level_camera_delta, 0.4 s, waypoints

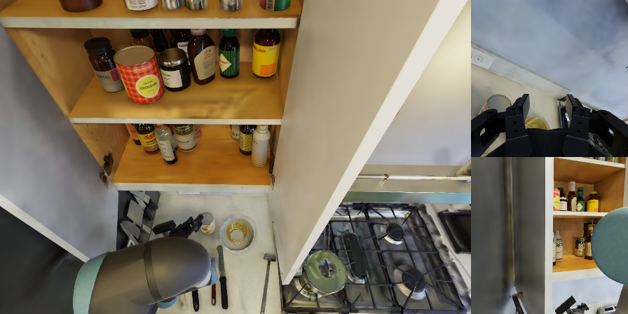R -169 946 445, 39 43 82, 79 -61 -6, 47. Camera 1305, -1 78 63, 100 1 0

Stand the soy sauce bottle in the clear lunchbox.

R526337486486477438499
